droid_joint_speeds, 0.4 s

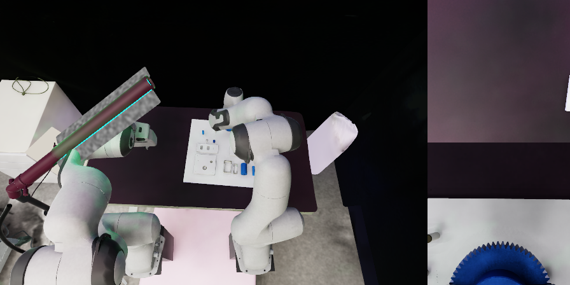R joints 7 28 1 -121 -1 149 59, 571 -171 76, 0 0 -100, -9 -100 0, 33. L joints 1 -38 0 -159 -1 121 46, 331 256 299, 0 -2 -100, 1 -100 2, 78. Camera -139 -40 1236, 46 -3 -89, -3 -100 2

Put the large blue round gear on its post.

[0.26, 0.08, 0.03, 0.09, -0.03, -0.01, 0.31, 1.00, 0.00, 0.00, 0.00, 0.00, 0.00, 0.00, 0.00, 0.00]
